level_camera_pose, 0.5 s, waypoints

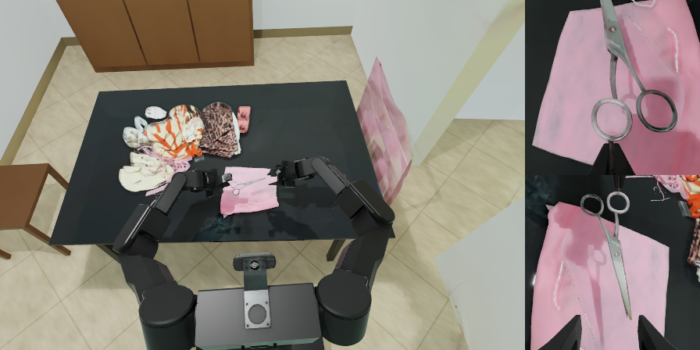R 29 1044 663, -76 63 13, -15 -37 92, 37. L -150 1081 659, 59 73 35, 14 33 -93, 3. Camera 1211, 0 84 55, 100 0 0
R507761416424563513485463592037 L463770415559573535514533407003

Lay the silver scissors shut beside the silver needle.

R505761416424563513484463592038 L467767417560574531505536407000
